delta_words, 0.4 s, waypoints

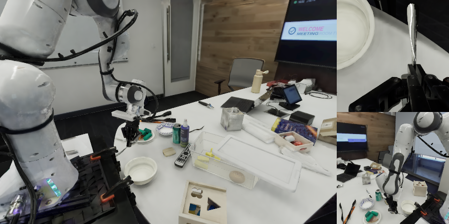R -214 538 714, -18 91 -38, -86 4 50, 7. Camera 628, 0 43 90, 100 1 0

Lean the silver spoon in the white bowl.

R right 63 up 26 near 31 tipnear 9 ccw 11 tipleft 4 close 7
